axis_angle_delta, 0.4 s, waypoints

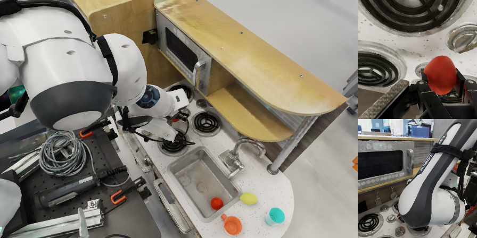R 622 117 121, 42 27 -87, -55 84 -1, 38. Camera 329 -398 912, 30 51 -81, 86 -51 0

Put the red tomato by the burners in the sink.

position: -2.4 -3.3 2.9; rotation: -0.16 0.28 0.95 8.2; gripper: 0.0
